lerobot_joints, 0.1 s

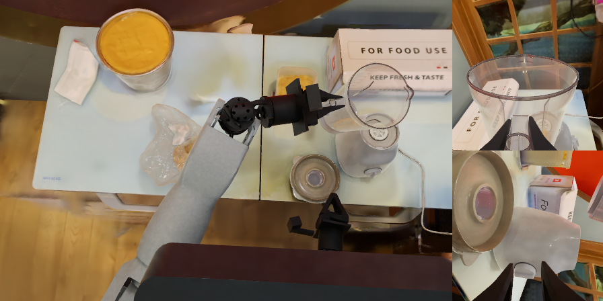R joints 30 -33 32 103 53 -41 -21, 333 -219 111, 94 -15 -32, 31 -4 95, 25. L joints 3 3 -25 -102 -9 10 54, 486 -168 374, 23 -96 -15, -96 -20 -19, 15. Camera 160 42 1150, 27 1 -96, 4 -100 0
{"right_j1.pos": 29.7, "right_j2.pos": -33.0, "right_j3.pos": 31.9, "right_j4.pos": 102.7, "right_j5.pos": 53.5, "right_j6.pos": -40.8, "right_j7.pos": -21.5, "right_grip.pos": 28, "left_j1.pos": 2.7, "left_j2.pos": 3.4, "left_j3.pos": -25.1, "left_j4.pos": -102.3, "left_j5.pos": -9.4, "left_j6.pos": 10.0, "left_j7.pos": 53.7, "left_grip.pos": 17}

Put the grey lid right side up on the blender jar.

{"right_j1.pos": 30.0, "right_j2.pos": -32.6, "right_j3.pos": 32.4, "right_j4.pos": 102.9, "right_j5.pos": 53.2, "right_j6.pos": -40.8, "right_j7.pos": -20.7, "right_grip.pos": 29, "left_j1.pos": 9.0, "left_j2.pos": 0.2, "left_j3.pos": -28.2, "left_j4.pos": -94.5, "left_j5.pos": -2.0, "left_j6.pos": 11.0, "left_j7.pos": 56.4, "left_grip.pos": 0}
